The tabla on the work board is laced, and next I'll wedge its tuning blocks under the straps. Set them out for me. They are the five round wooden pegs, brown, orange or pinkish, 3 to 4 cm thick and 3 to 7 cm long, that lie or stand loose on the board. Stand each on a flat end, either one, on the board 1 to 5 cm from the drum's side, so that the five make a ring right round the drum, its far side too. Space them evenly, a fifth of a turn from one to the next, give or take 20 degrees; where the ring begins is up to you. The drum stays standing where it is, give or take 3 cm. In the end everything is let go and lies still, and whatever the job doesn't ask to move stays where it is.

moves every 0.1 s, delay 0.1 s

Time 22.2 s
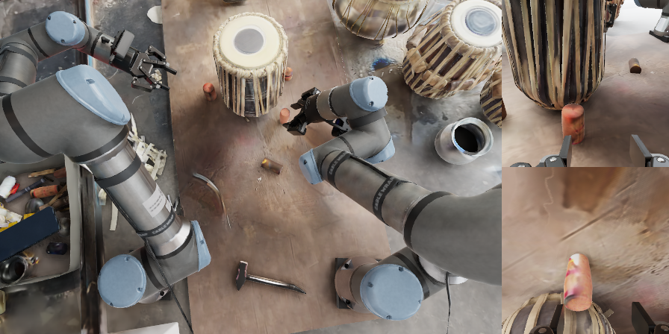C576 R519727350457588519461501408064 L429720378587542473471499404057

R473499456484503455500 L421444469503489511500
R472501452484502454500 L422445469503488511500
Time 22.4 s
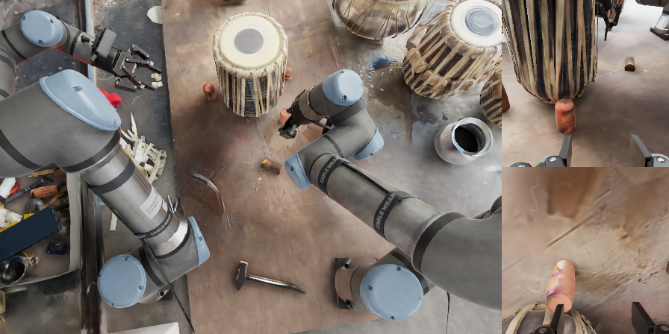C576 R516727345474596513460501408064 L420714374586546478475499403057

R471501449483502454500 L430450472503489511500
R470500447483502454500 L437455475503490510500
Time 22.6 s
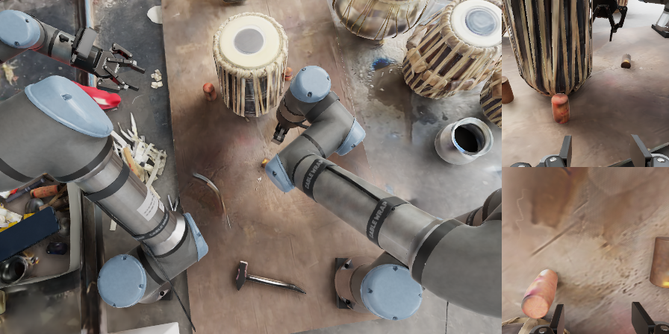C576 R513727340492600506459502409064 L411707371585550482480499402057

R469498452481502454500 L451465480502493508500
R468495458480502455500 L463473485502495506500
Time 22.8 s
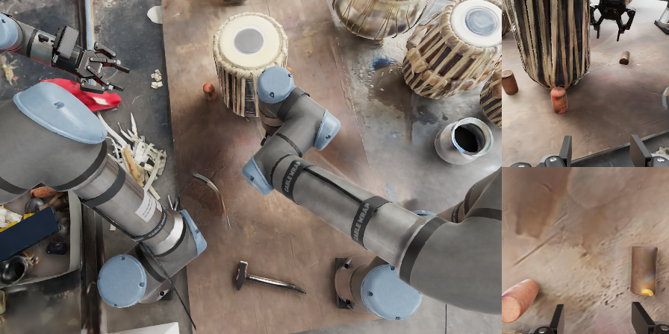C576 R509728333511599498459503409064 L403702368583554486484499401057

R469493469479503456500 L476482490501497504500
R470492477477503457500 L485488494501498502500
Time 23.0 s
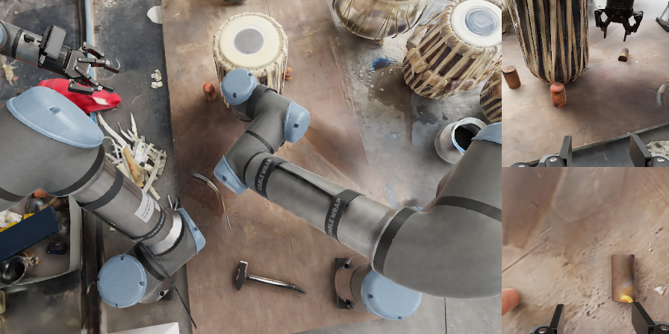C576 R506728328530595490459503409064 L398698365582556489487500401057

R476496484479503461500 L492493497
R482500488480503465500 L495496499
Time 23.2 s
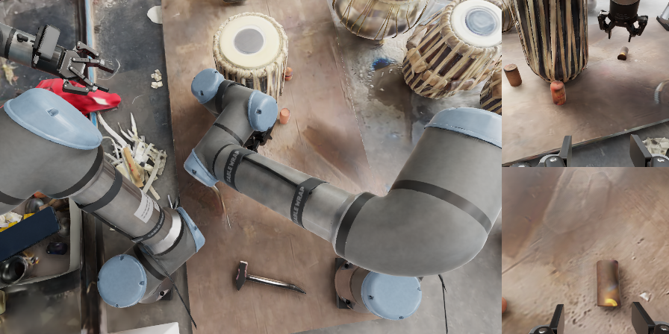C576 R502727325546587481458503409064 L396697365582557490487500401057

R491506490485502475500 L497497500
R498511492489501483500 L498498500
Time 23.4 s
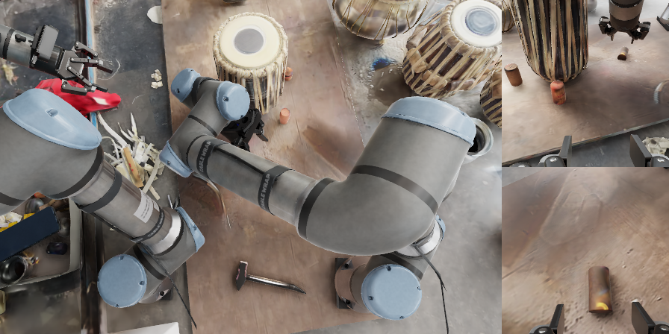C576 R500727323558577474457501410064 L396697364582557490488500401057

R501510494494501490500 L499498500
R501507496497501495500
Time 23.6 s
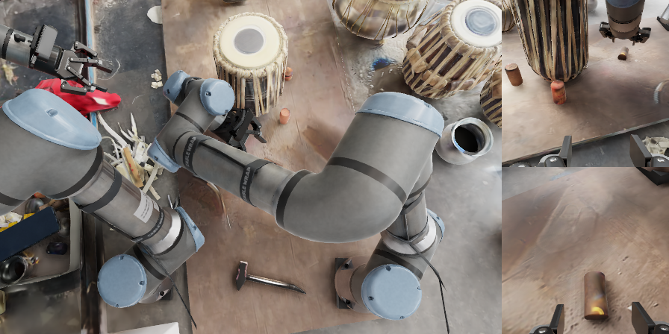C576 R499728322564570469457500410064 L395696364582557490488500401057

R501504498499500497500
R500502499
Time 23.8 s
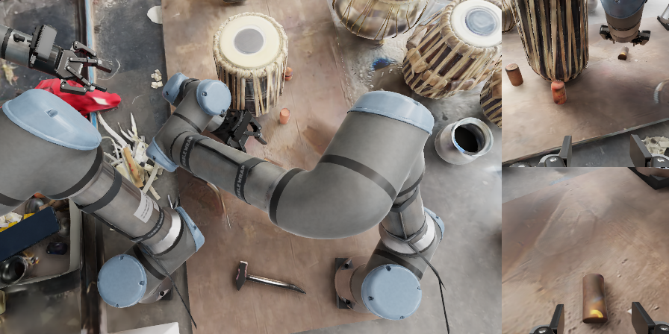C576 R500729322566568468457500410064 L395696364582557490488500401057

hold
hold
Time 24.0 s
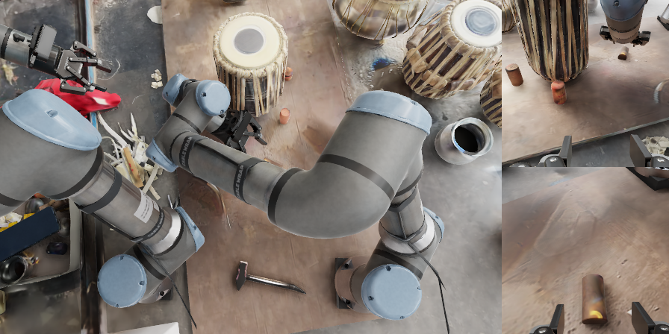C576 R500729322567567468457500410064 L395696364582557490488500401057

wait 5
R506508497
R512516494499501500500
R521530490
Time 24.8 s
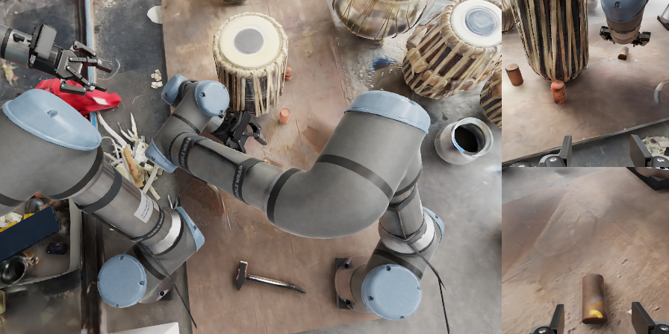C576 R500730322567567468457500410064 L395696364582557490488500401057

R529541486
R529542486
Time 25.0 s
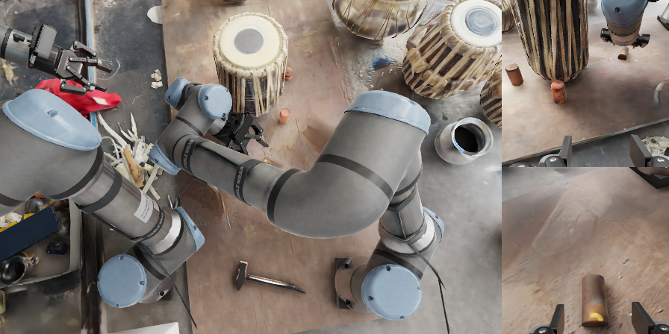C576 R502733321567567468457500410064 L395696364582557490488500401057

R527540487
R521530490
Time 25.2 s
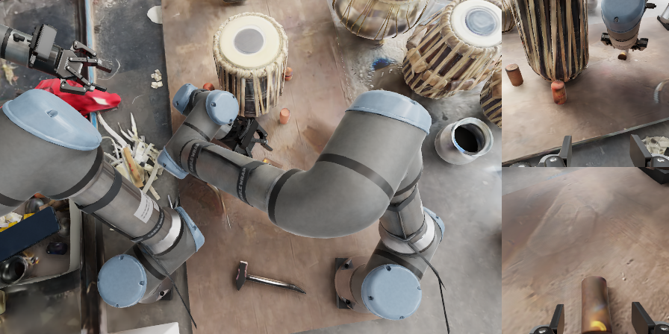C576 R505738319567567468456500410064 L395696364581557490488500401057

R515522493
R510514495
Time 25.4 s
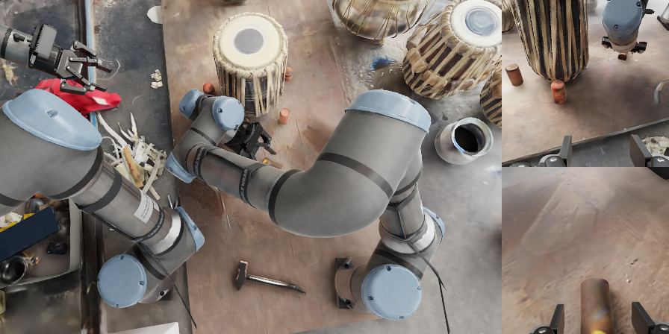C576 R508742318567567467456500410064 L395696364581557490488500401057

R506508497
R504505498500501500488
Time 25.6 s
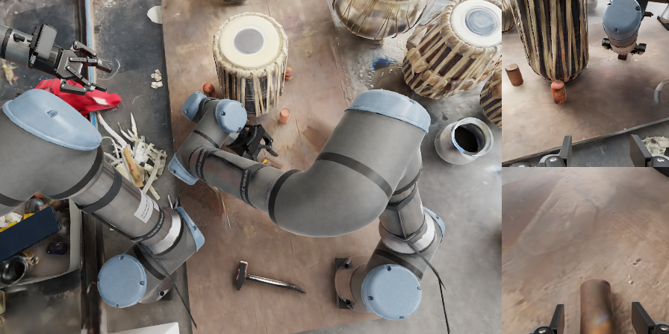C576 R509744317567567467456500410064 L395696364582557490488500401057

R502503499500501500488
R502502499500501500480
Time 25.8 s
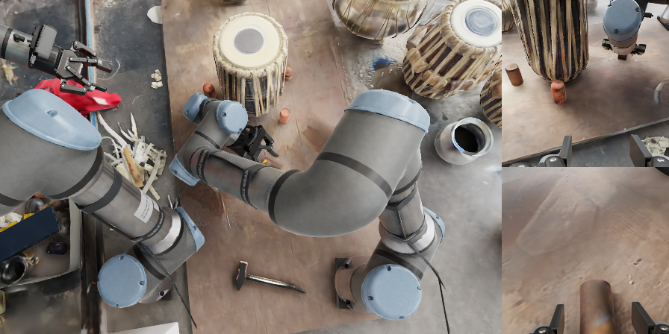C576 R509745317567567467456500410064 L395696364582557490488500401057

R501502500500501500480
R501501499500500500460
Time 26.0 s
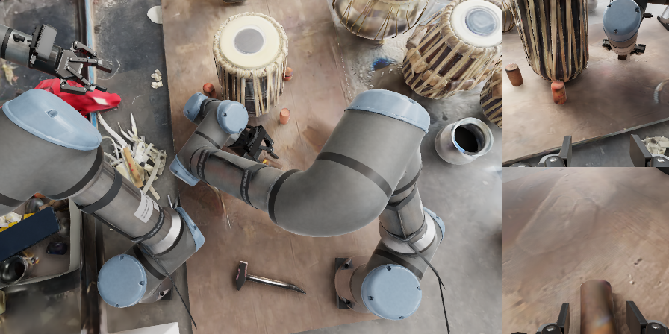C576 R510745317567567467456500410053 L395696364582557490488500401057

R501501500500500500460
R501501500500500500460
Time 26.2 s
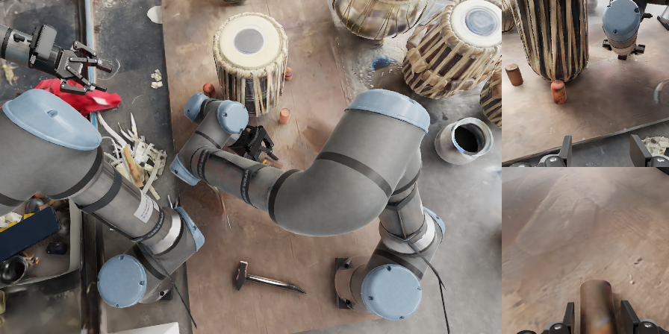C576 R510745317567567467456500410045 L395696364582557490488500401057

R500500500500500500460
R500500500500500500468
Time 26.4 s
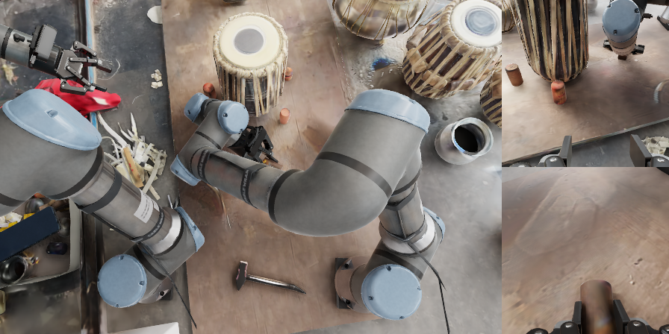C576 R510745317567567467456500410032 L395696364582557490488500401057

R500500500500500500468
R500497500500500500468
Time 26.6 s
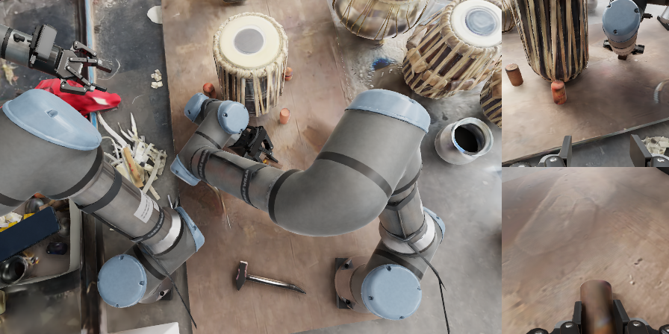C576 R510745317567567467456500410032 L395696364582557490488500401057

R500493500
R499479501501500501490
R499465501503501502490
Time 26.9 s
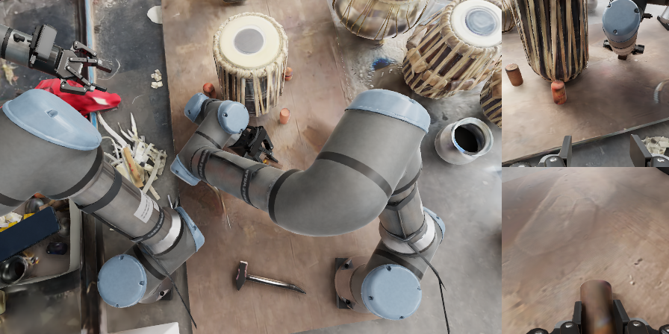C576 R510745317567567467455500410032 L395696364582557490488500401057

R495467506513505509490
R491474510524510516490
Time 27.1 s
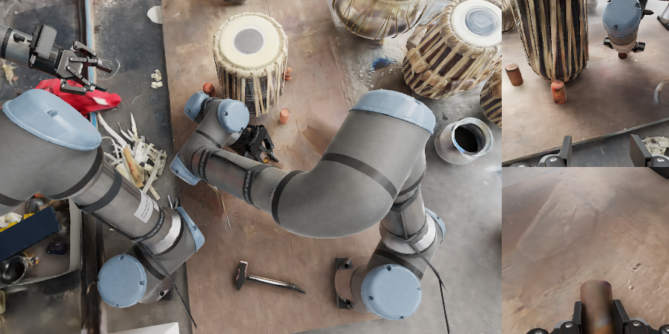C576 R510742317566568467455500411032 L395696364582557490488500401057

R487490514533514521490
R484504518539517525490
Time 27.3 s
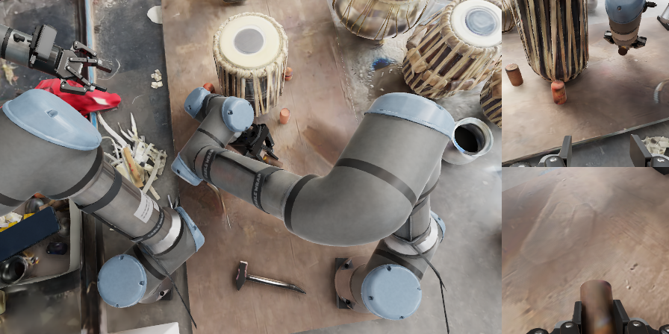C576 R509738318561573471452505412032 L395696364582557490488500401057

R477507522541520527490
R471507526543522528490
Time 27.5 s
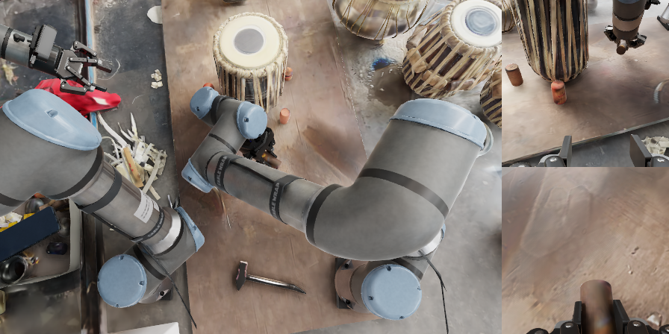C576 R508739320552583479445513417032 L395696364582557490488500401057

R464498530543524528490
R459490534543526529490
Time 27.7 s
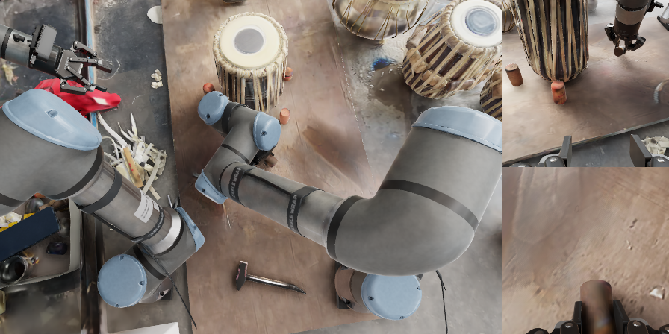C576 R504740323540591491436521426032 L395696364582557490488500401057

R457485536543527529490
R457483537542527530490
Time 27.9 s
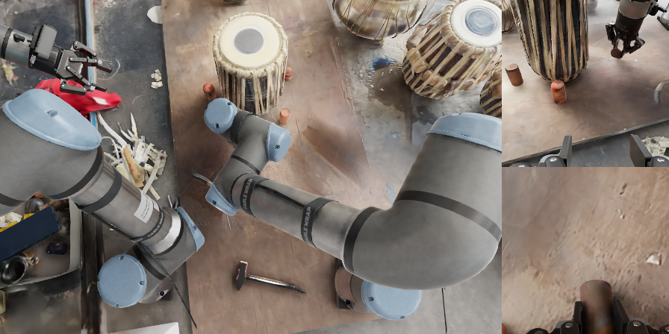C576 R500740326529596504426525437032 L395696364582557490488500401057

R458480536542527531490
R459478535542526531490
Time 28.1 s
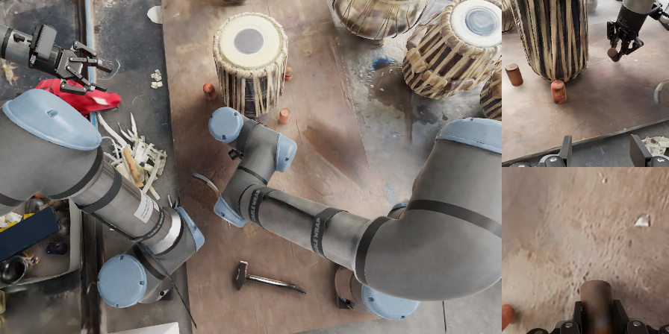C576 R495738331519596518417526450032 L395696364582557490488500401057

R461477535541526532490
R462477534541526532490
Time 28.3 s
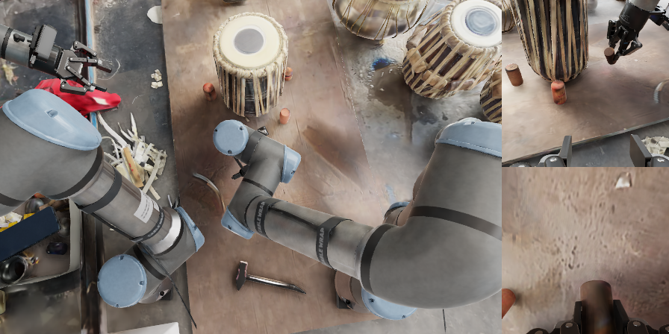C576 R490736335510594534409522464032 L395696364582557490488500401057

R469492531535523528490
R475507528530519524490
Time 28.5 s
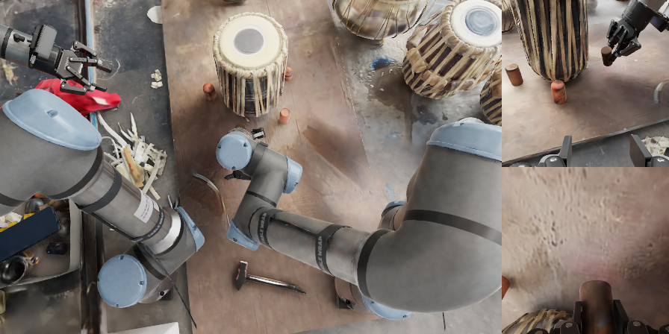C576 R485734340502587549404515478032 L395696364582557490488500401057

R483518521521513517490
R489525515513508511490
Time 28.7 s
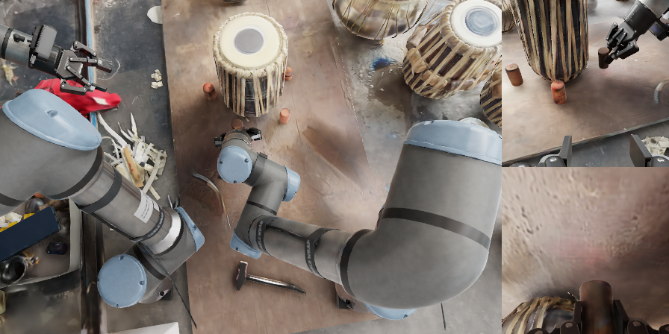C576 R482734343498580560401507488032 L395696364582557490488500401057

R494524509507505506490
R497522505504502503490
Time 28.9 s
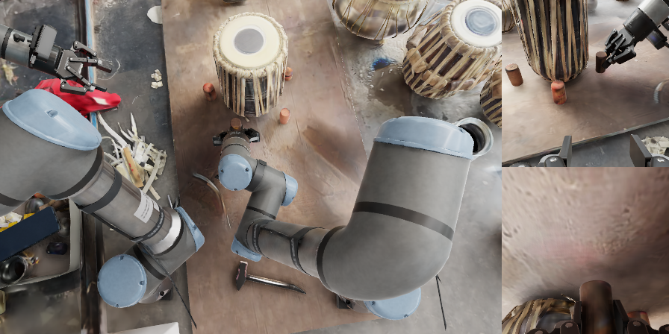C576 R480737345496576565400502492032 L395696364582557490488500401057

R498516503
R499511501
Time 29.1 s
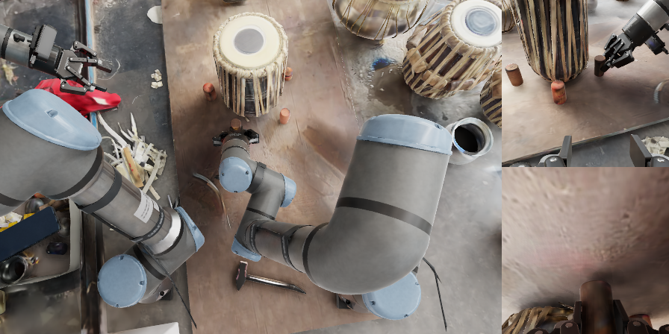C576 R480740346496575566400500493032 L395696364582557490488500401057

R499507500
R499504500
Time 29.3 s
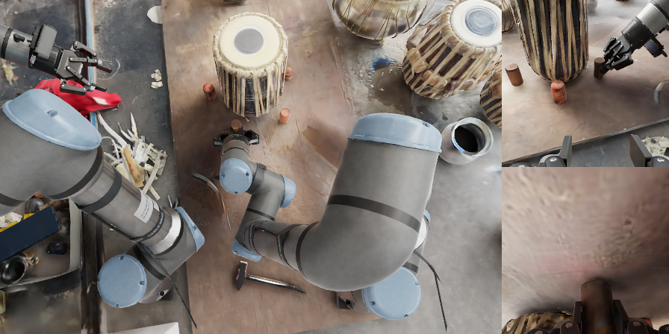C576 R480741346496574567400500493032 L395696364582557490488500401057

R499502500
hold
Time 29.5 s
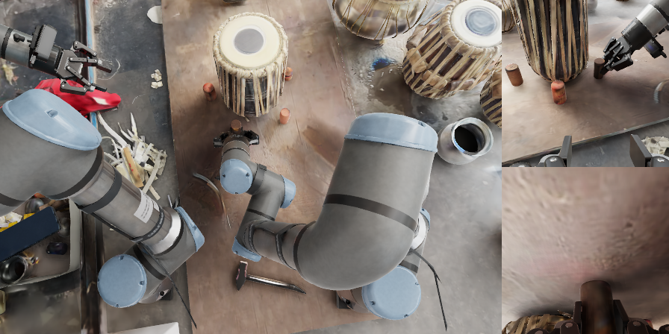C576 R480742347495574567400500493032 L395696364582557490488500401057

hold
hold
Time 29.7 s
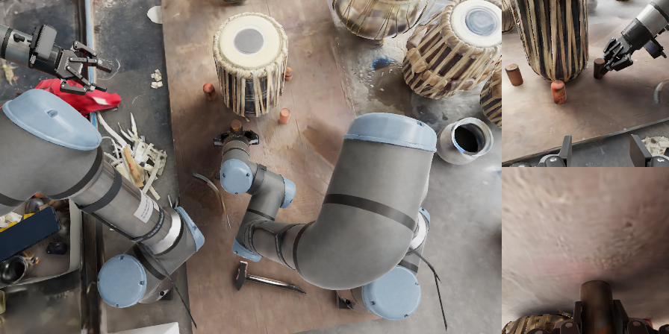C576 R480742347495574567400500493032 L395696364582557490488500401057

hold
R499500499500500500519
R499500499500500500519
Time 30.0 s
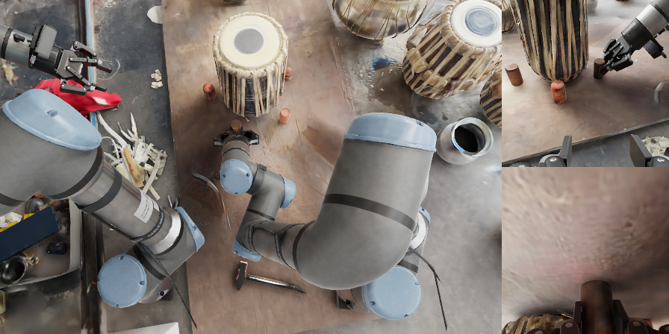C576 R480742347495574567400500493032 L395696364582557490488500401057

R499500499500500500519
R499500499500500500519
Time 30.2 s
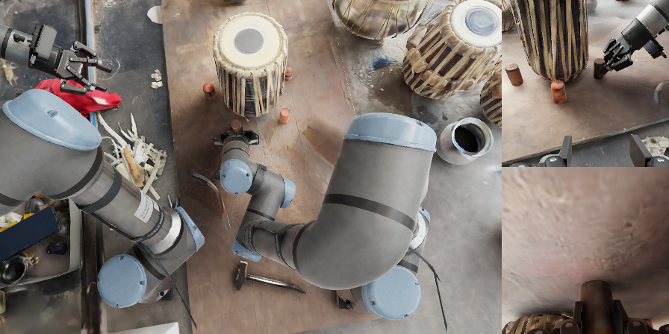C576 R480742347495574567400500494033 L395696364582557490488500401057

R499497498500500499516
R499494496
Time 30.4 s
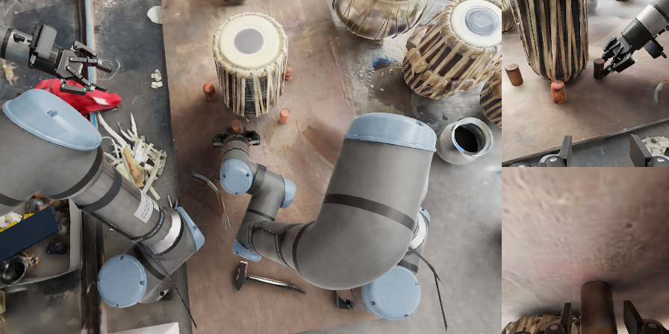C576 R480742347495574567400500494051 L395696364582557490488500401057

R499479489
R500465482
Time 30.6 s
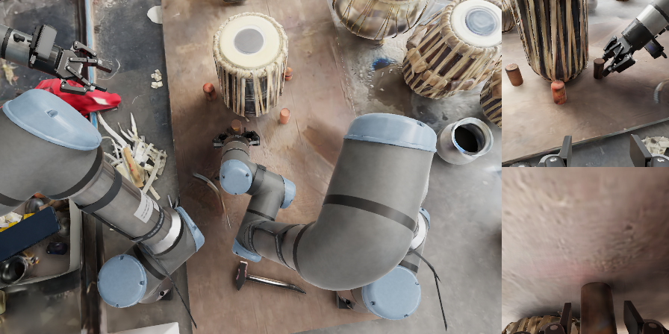C576 R480742346496574567400500494051 L395696364582557490488500401057

R500445476500500500537
R501429472500500501537
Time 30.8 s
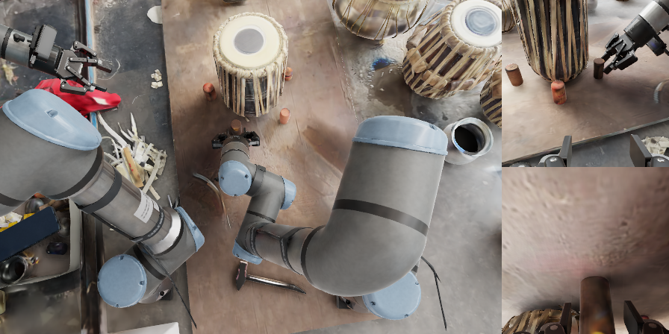C576 R480738344496574567400500494051 L395696364582557490488500401057

R501425474500500501537
R502426476500500500537
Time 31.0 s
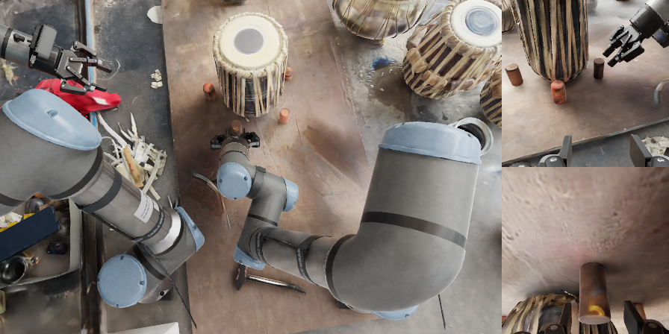C576 R480731341496574567400500494058 L395696364582557490488500401057

R502440482500500500524
R501453487500500500508
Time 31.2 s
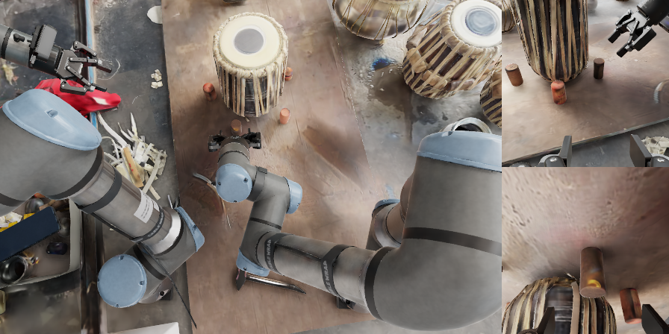C576 R480722338496574567400500494084 L395696364582557490488500401057

R500469492
R499480495
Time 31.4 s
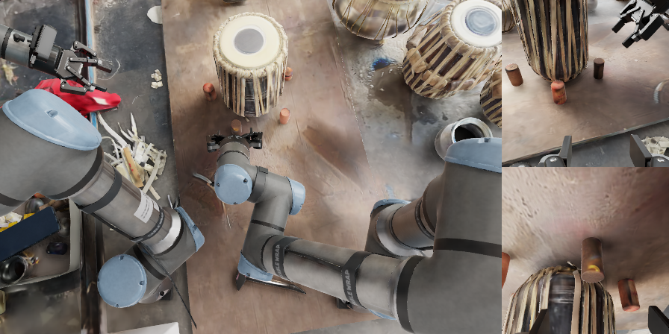C576 R481716336496575567400500494088 L395696364582557490488500401057

R499489498
R499493499
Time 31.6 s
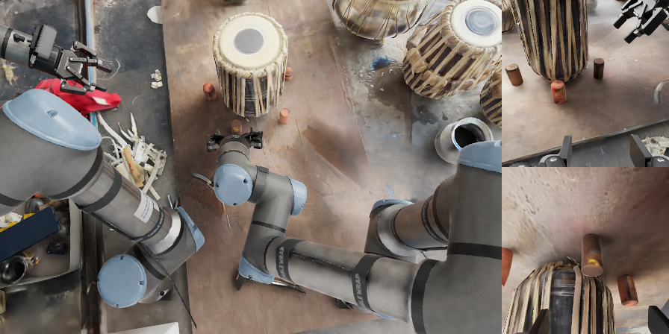C576 R481714336496575566400500494088 L395696364582557490488500401057

R499496500
R499496500
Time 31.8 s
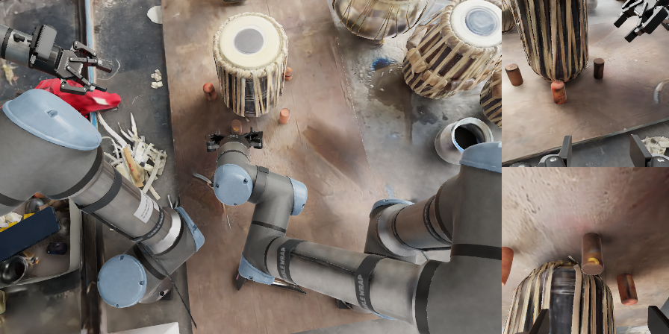C576 R481713335496575566400500494088 L395696364582557490488500401057

R499497500
R499498500
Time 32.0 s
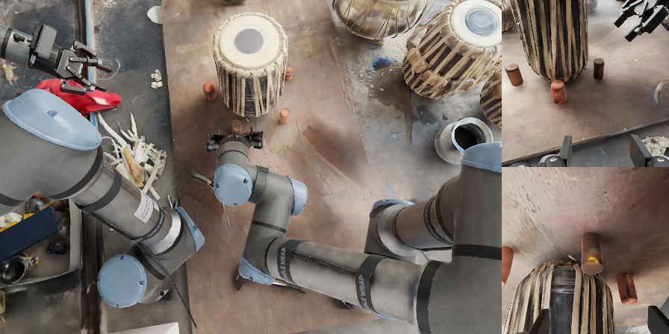C576 R481712335496575567400500494088 L395696364582557490488500401057

hold
hold
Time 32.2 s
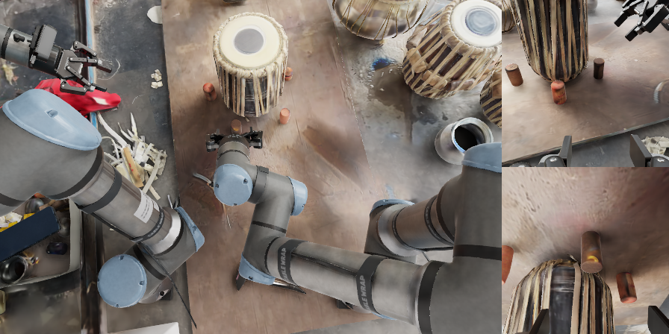C576 R481712335496574567400500494088 L395696364582557490488500401057

hold
hold
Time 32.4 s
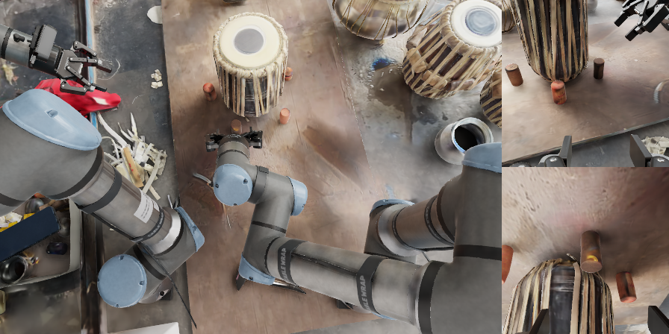C576 R480712335496574567400500494088 L395696364582557490488500401057

hold
hold
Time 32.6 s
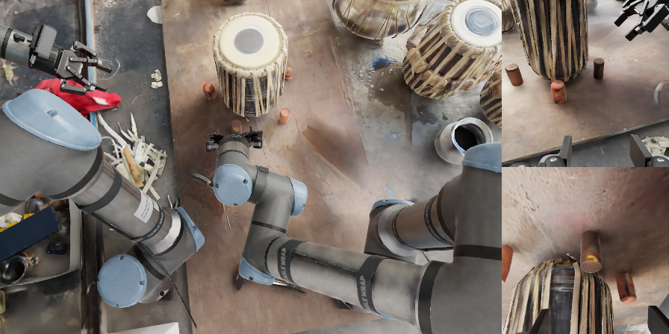C576 R480712335496574567400500494088 L395696364582557490488500401057

hold
hold
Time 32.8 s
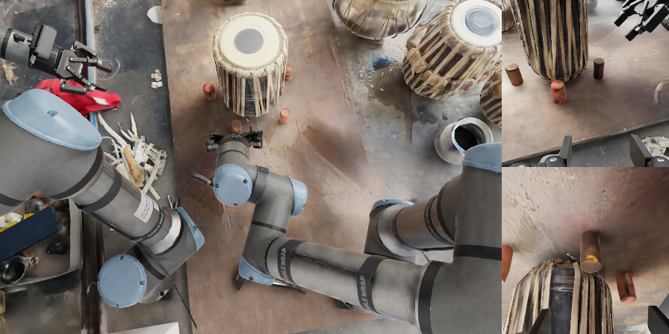C576 R480712335496574567400500494088 L395696364582557490488500401057

hold
hold
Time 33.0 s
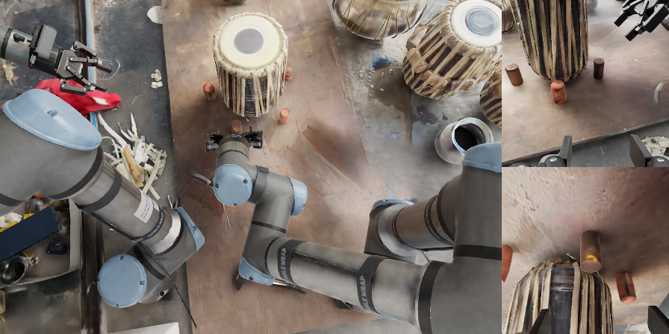C576 R480712335496574567400500494088 L395696364582557490488500401057

hold
hold
